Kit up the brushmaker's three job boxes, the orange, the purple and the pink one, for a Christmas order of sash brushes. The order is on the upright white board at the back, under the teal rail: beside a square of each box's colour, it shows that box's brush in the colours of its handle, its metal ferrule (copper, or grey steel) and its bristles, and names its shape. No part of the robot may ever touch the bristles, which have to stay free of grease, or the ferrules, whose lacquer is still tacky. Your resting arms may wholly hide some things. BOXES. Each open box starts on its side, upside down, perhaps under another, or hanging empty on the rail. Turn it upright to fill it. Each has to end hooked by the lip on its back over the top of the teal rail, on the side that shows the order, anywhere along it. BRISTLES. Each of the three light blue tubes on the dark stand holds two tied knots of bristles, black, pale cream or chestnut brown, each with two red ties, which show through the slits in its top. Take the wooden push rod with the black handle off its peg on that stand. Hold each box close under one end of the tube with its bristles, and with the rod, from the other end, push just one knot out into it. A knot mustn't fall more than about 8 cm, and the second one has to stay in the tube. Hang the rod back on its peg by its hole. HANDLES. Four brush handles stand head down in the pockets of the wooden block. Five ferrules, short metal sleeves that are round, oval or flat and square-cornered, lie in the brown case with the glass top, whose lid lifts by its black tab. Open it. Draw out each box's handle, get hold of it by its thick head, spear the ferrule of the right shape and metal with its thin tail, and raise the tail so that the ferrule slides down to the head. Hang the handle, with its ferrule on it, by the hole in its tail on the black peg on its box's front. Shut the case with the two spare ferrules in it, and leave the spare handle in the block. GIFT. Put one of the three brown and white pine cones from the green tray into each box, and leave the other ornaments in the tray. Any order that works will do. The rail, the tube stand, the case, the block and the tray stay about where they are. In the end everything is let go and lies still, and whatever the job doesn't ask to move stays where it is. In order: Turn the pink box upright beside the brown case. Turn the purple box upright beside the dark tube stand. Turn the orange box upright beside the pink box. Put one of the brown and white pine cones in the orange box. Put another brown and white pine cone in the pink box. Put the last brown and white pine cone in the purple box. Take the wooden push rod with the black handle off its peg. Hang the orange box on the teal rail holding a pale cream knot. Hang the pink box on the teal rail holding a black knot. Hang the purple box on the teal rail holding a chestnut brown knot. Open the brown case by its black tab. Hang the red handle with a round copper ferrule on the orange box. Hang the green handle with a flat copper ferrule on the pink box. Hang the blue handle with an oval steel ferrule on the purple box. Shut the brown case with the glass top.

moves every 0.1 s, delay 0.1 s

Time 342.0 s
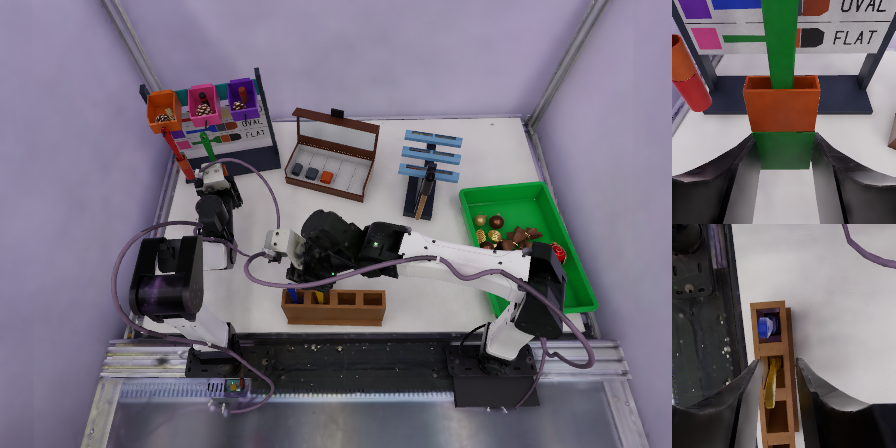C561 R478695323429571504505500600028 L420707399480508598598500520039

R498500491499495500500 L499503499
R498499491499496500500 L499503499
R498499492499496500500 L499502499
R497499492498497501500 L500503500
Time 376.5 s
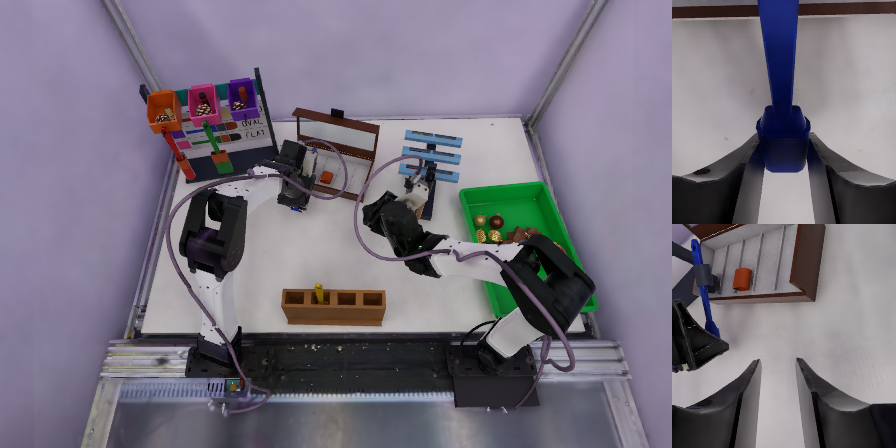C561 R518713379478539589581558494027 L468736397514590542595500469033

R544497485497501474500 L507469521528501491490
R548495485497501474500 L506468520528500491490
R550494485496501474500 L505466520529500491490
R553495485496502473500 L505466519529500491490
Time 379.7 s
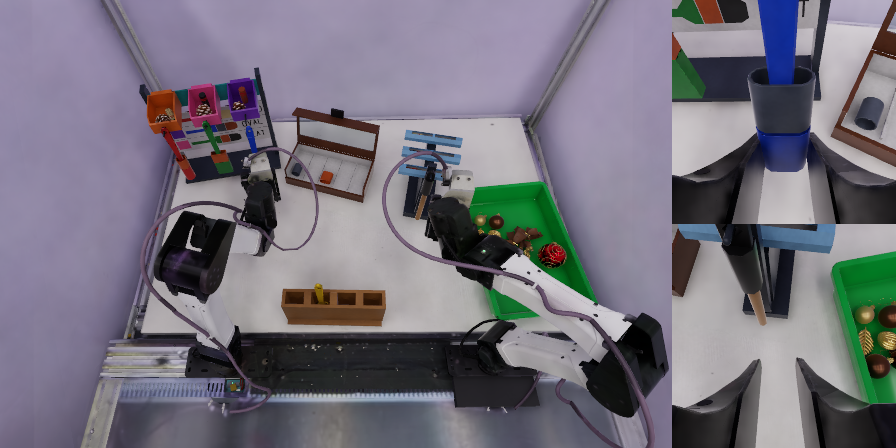C561 R556698366505548587600501493027 L444715407479517596598503520033

L498479505509500499490
L499481505508500500490
L499484504507500500490
L500488503505500500490
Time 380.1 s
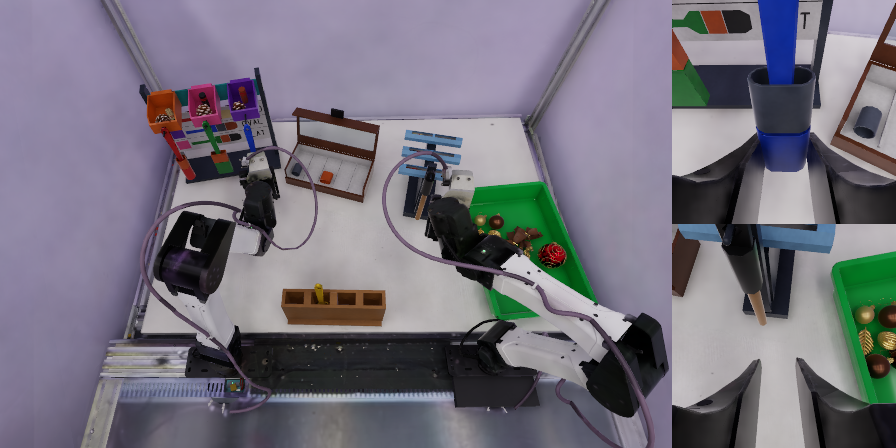C561 R556698366505548587600501493027 L443713408479513597598501521033

L501492501
L501496500
hold
hold
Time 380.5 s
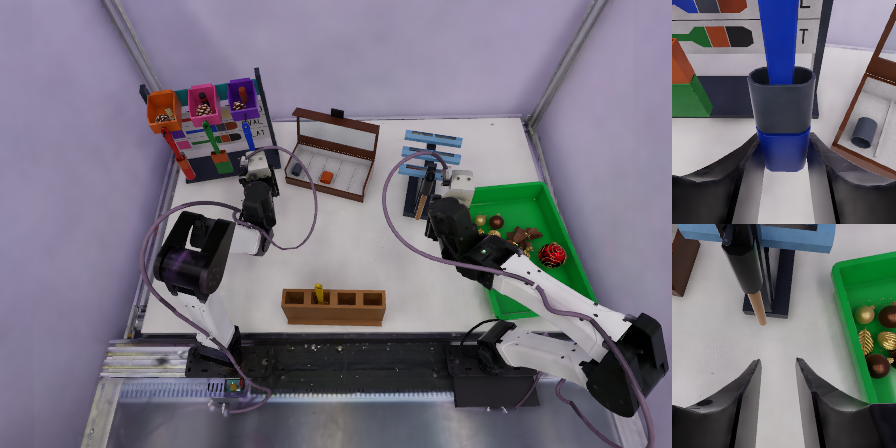C561 R556698366505548587600501493027 L443710409479510597598501521033

hold
L500501502498501500490
L500502505496502499490
L500502504496502499490
L499504502496501499490
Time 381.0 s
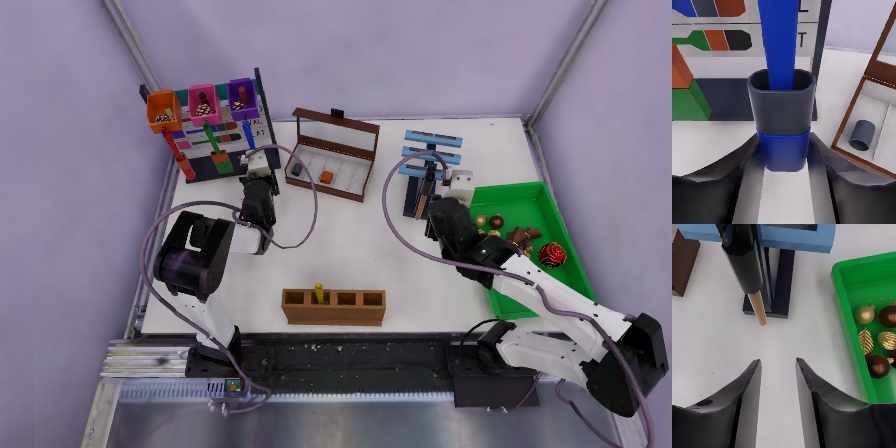C561 R556698366505548587600501493027 L443709410480509598598500520033

L500507499496501500490
L500506498496501500490
L500505498497501499490
L500504498
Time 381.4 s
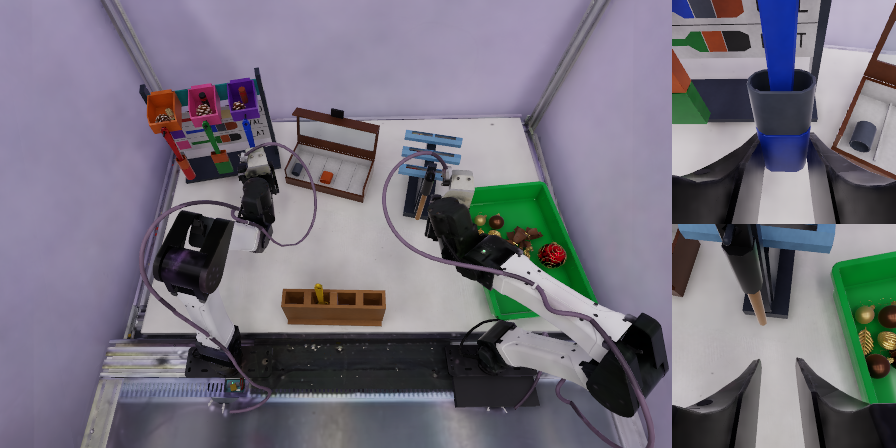C561 R556698366505548587600501493027 L443710410481511597598501519033

L499503499
L500500499
hold
L500498500
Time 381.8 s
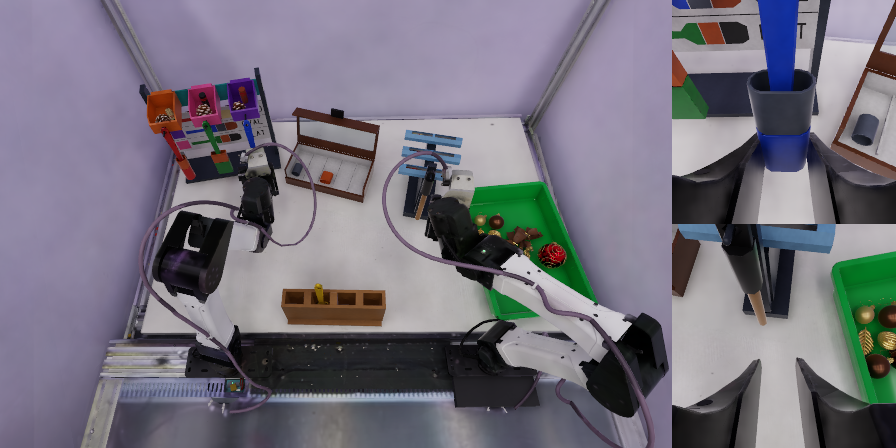C561 R556698366505548587600501493027 L443711410481513597598501519033

L500498500
hold
hold
hold
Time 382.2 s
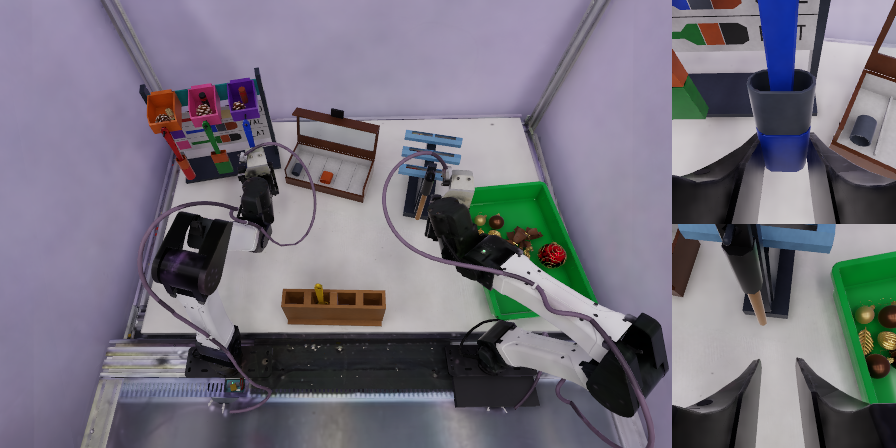C561 R556698366505548587600501493027 L443711410481513597598500519033

L499500503
L498501506
L498501509
L498503509499499501490
L499506506
L500511503497500501490
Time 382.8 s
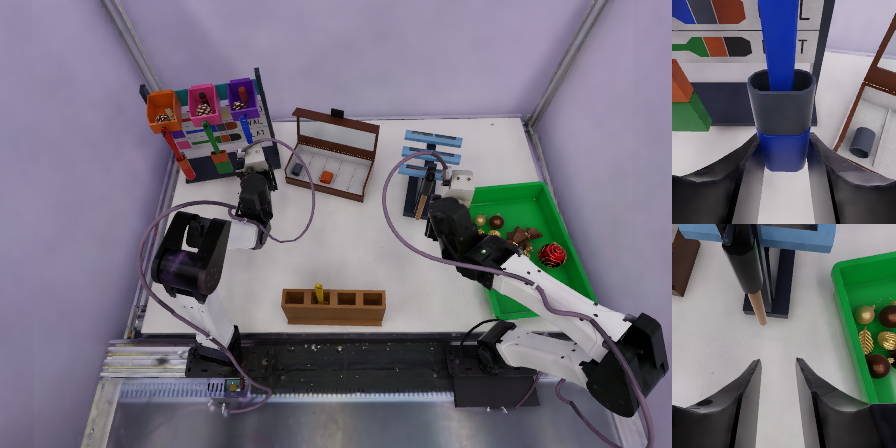C561 R556698366505548587600501493027 L442708412481511598598499519033

L500515500496500502490
L500515500496500502490
L500515500496500502490
L500515500496500502490
L500513500496500502490
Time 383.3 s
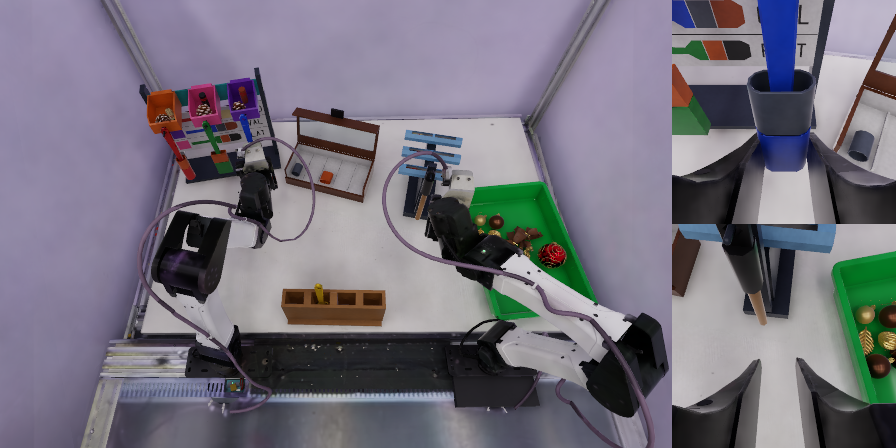C561 R556698366505549587600501493027 L442708412481510598598499519033

L500512499496500501490
L499507499
L499503499
hold
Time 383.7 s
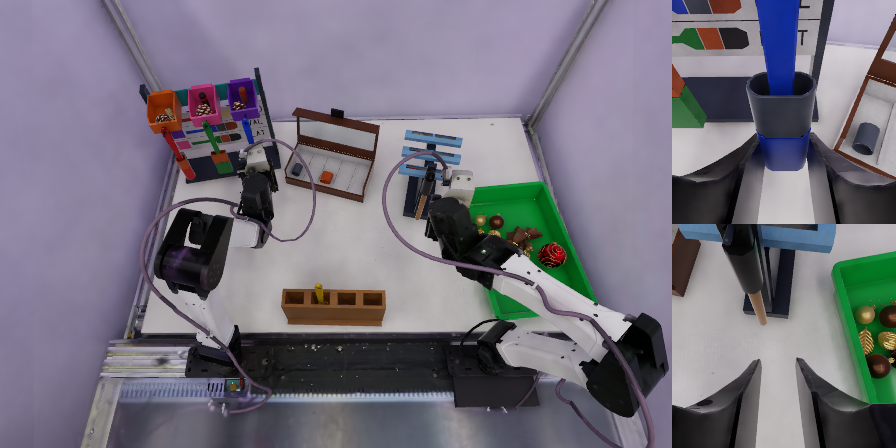C561 R556698366505549587600501493027 L442712412481514597598501519033

L500496500
L501495500
L501495500
L500495500
L500495500
L500496500
L500496500
L500496500
L500496502500500500490
L500497503497500499490
L500497503
L500498502
